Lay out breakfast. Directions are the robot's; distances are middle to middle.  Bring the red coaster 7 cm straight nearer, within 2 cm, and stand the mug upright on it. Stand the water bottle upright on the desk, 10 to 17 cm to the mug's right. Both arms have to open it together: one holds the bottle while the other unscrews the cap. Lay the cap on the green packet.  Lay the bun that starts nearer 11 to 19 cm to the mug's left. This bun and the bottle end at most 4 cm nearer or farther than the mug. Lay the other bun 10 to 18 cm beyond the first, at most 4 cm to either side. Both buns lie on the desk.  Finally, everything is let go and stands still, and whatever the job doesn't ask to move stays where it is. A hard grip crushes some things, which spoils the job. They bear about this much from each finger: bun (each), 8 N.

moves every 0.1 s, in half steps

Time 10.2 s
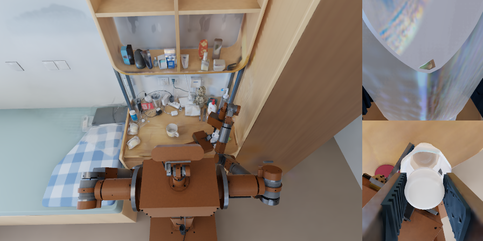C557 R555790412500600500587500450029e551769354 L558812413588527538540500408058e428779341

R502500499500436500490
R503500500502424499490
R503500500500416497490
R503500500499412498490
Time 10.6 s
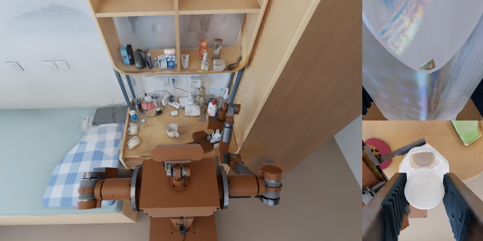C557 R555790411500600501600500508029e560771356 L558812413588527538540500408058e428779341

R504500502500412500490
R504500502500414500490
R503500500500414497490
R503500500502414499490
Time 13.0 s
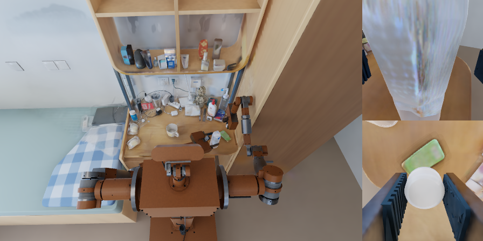C557 R579802430499600502499498600029e597766364 L552809409589527538539501408088e421782337

R505624496 L415480467498500501500e430540441
R499620493 L401486491493496511500e445530449
R499614493 L398492515487492519500
R501584494 L391494541483490527500
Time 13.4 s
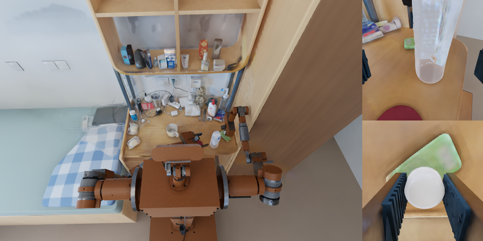C557 R579826429500600501500499600029e597773356 L531807408583540538542498409088e409787331

R501558494 L384498555480488532500
R500538497 L382494561480486532500e481482539
R499528498 L384494560481486534500e487476550
R499516498500498500519 L386492560480488535492
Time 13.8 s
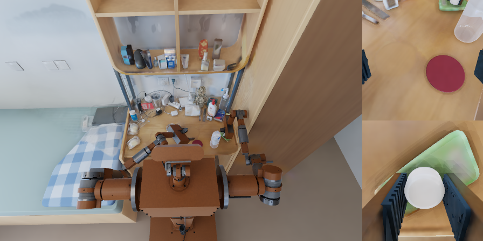C557 R579833429500600501499499600032e596774354 L506808420566566536552496414086e403782340

R500504497500498500519 L386492563480488535492
R500500500500500500513 L385492565480486532485
L383494563480486532485
L386494560481488534488
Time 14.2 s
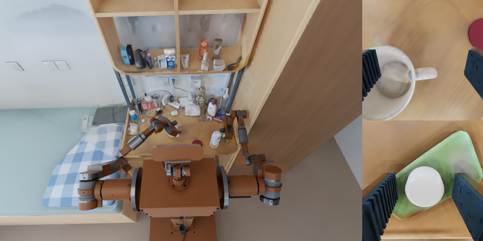C557 R579834429500600501499499600047e596775354 L481808432543586529560497420069e398771357

L391492559483488532493
L415492547486490524500
L436492535490492519500
L468496518495496509500
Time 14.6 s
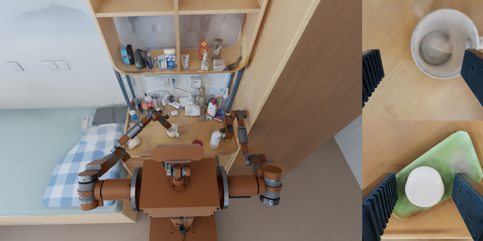C557 R579834429500600501499499600047e596775354 L464807441526594523566500425065e397762367

L492496506e507498502
hold
hold
hold
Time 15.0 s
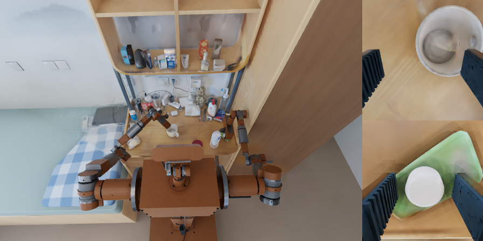C557 R579834429500600501499499600047e596774354 L463807441525594523566501425065e397761367

hold
R500474500 L505520509500500500479
R500446500 L510538518500500500479
R500412503 L508544516500500500488
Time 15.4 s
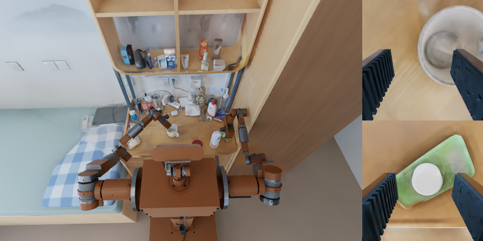C557 R579826428500600500498500600047e596773356 L464812444525594523566500425047e399761367

R501390502 L509544514
R502380506 L510542509
R501378504 L512538508
R500376503 L509536508
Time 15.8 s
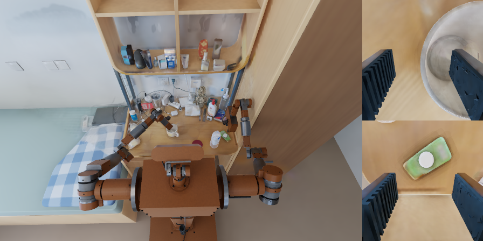C557 R579802428500600500498500600047e597767363 L466820446525594523566500425045e402762367

R500378497503500500500 L509534508
R501396463514500501500 L505518503500500500460
R501414432523500502500 L503504500500500500460
R503444407526500500500 L500500500500500500465
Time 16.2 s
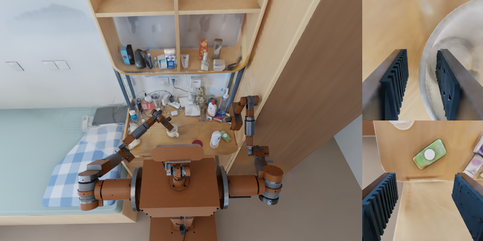C557 R579780418499599512498488599047e599766364 L467824447525594523566500425017e403762366

R504462398528500500500 L500500500500500500478
R503478417521500501500 L500500500500500500490
R503484441516502500500 L500500500500500500493
R501492470507500499500e515506487 L500484500500500500493
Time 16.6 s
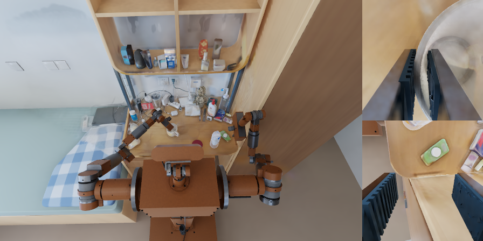C557 R579775402499597525498475597047e602772355 L467823447525594523566500425008e403762367

R501496494e516496500 L500468500500500500493
L501464502
L501464502
L501480502
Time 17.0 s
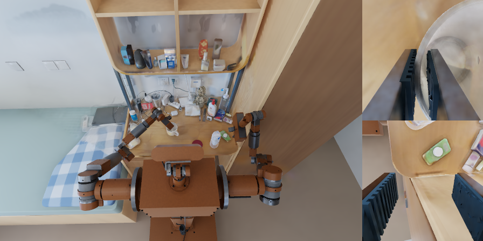C557 R579775402499597525498475597047e604772355 L468818446525594522565501424008e403761368

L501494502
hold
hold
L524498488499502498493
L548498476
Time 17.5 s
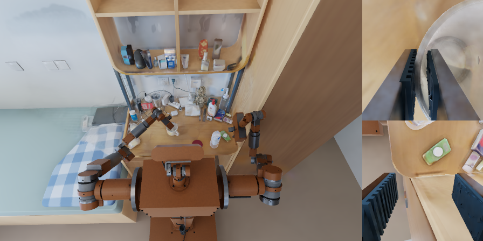C557 R579775402499597525498475597047e604772355 L470817445525594522565500424006e405761367

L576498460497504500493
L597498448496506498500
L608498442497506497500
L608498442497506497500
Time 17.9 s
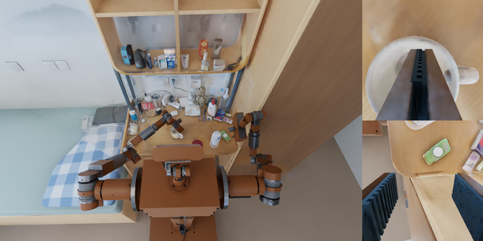C557 R579775402499597525498475597047e604772355 L490816435528594520563498422000e415762366

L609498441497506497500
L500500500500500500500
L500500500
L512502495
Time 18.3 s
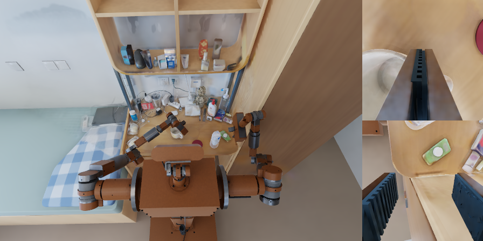C557 R579775402499597525498475597047e604772355 L497816431528594519562498422000e420762365

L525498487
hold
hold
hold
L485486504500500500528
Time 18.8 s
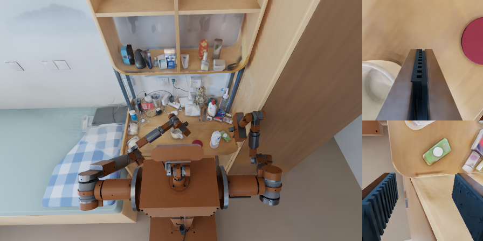C557 R579775402499597525498475597047e604772355 L499815430528594519561497421003e421762364

L474474506500500500528
L442474517501498502521
L417478525501496502509
L406480528501494502536
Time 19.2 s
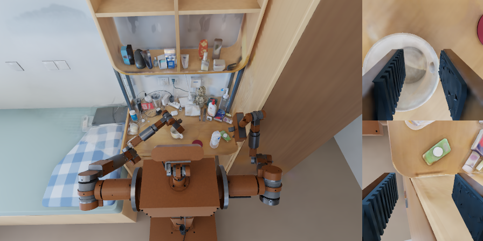C557 R579775402499597525498475597047e604772355 L486810434527594520563498423033e413762366

L412480526503496500536
L431486521504496502526
L449490514501498502514e476504496
L475494508
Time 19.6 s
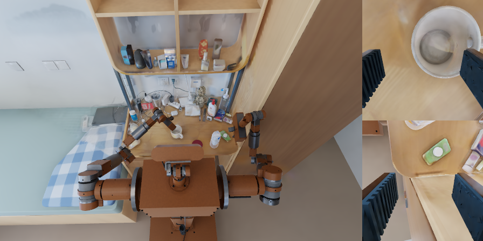C557 R579775402499597525498475597047e604772355 L473808437526594522565500424063e404763366

L494498502
hold
hold
L504520507500500500481
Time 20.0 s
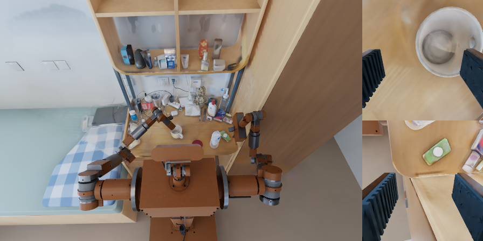C557 R579775402499597525498475597047e604772355 L472808439526594522565500424060e404763366

L506540516500500500481
L508546516500500500488
L509544514
L510540509
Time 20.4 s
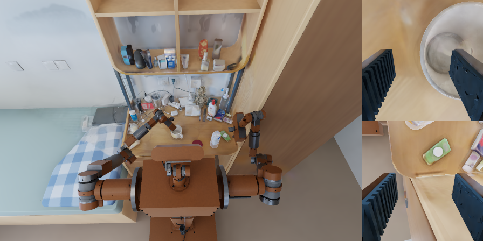C557 R579775402499597525498475597047e604772355 L474817442526594522566500424045e406763365

L509538508
L509534508
L511534507
L507518502500500500460
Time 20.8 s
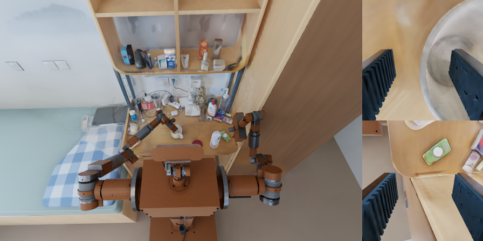C557 R579775402499597525498475597047e604772355 L475824443526594522566499425040e409763365

L503504500500500500460
L501500502500500500466
L500500500500500500478
L500500500500500500490
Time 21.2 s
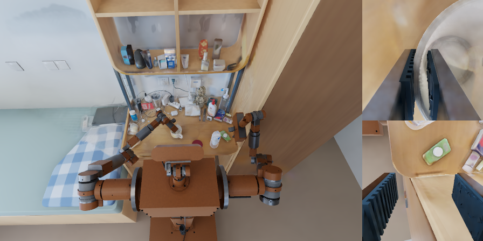C557 R579775402499597525498475597047e604772355 L476824443526594522566499425008e409764365

L500500500500500500493
L500498500501500502493
L500500500500500500493
L500484500
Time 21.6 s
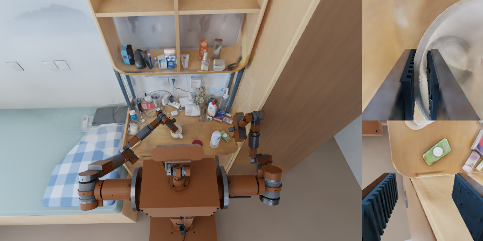C557 R579775402499597525498475597047e604772355 L476824443526594522565500424008e409763365

L497468500
L500464500
L501466502
L501480502
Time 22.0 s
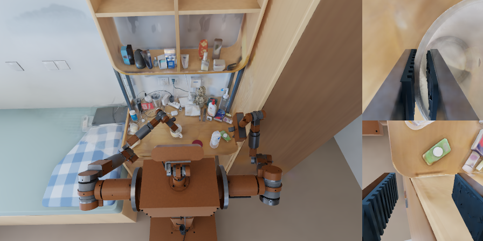C557 R579775402499597525498475597047e604772355 L476818442526594521564500423007e409762366

L500492503
hold
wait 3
L525500487
L549500472498504501494
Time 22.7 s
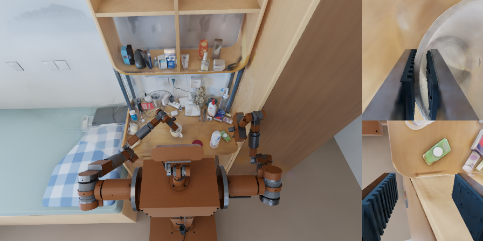C557 R579775402499597525498475597047e604772355 L478817441525594521565500424007e411762366

L579498455496506498494
L600496445497506497494
L611496439497508497494
L612496438496508495494
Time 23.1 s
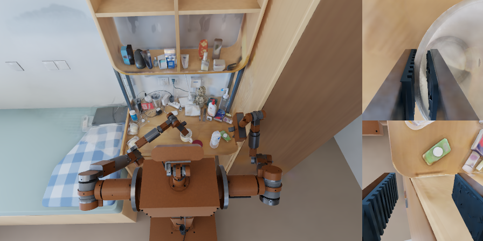C557 R579775402499597525498475597047e604772355 L499817430528594518561497421007e423763363

L600500445497506497494
L588502450497506497494
L562518465
L539534478e536506478
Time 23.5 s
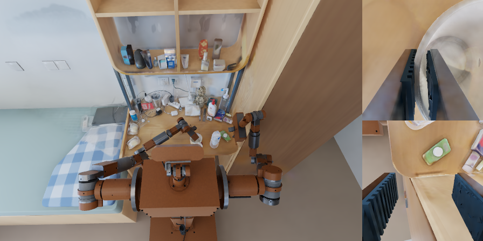C557 R579775402499597525498475597047e604772355 L515819421530594516558495419007e433762360

L517532489e523508481
L506524492
L503512497500502500522
L500504500500502500522
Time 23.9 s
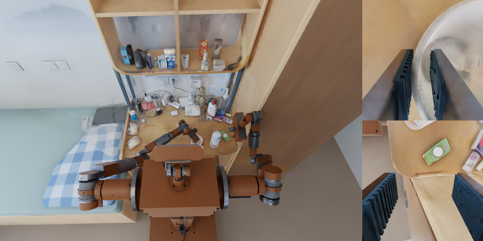C557 R579775402499597525498475597047e604772355 L516823420530594516558495419013e435763357

L500500500500500500515
hold
hold
hold
L491470495
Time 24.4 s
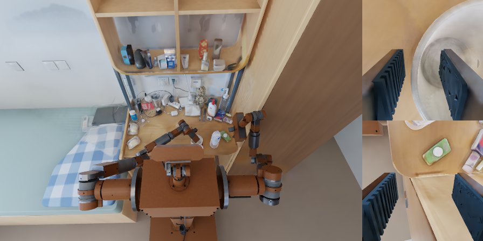C557 R579775402499597525498475597047e604772355 L516822420530594516558495419028e434763358

L481440490
L443440503498490504500
L405452514498482510500
L382480527497474513540
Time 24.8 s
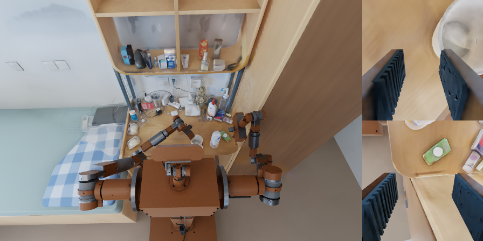C557 R579775402499597525498475597047e604772355 L505811420526595516563496423028e429764359

L373502535496470514540
L367510537494470515540
L367508537494470515532e460506505
L367508537496468517519e461502506
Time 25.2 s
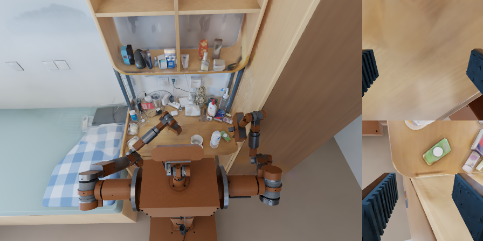C557 R579775402499597525498475597047e604772355 L474812428510598517581502441078e418766361

L370510535494468515507
L366508536494470515500
L364506537496468517500
L367508537496468517500
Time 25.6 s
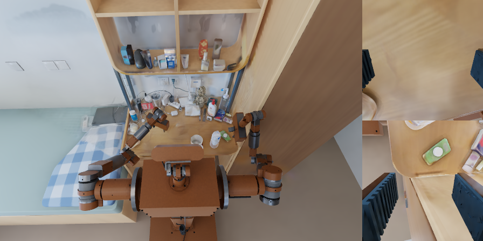C557 R579775402499597525498475597047e604772355 L446814436494599513592510461082e409764364

L369508536494470515500
L366506536494468515500
L366506536494468515500
L370506535494470515500
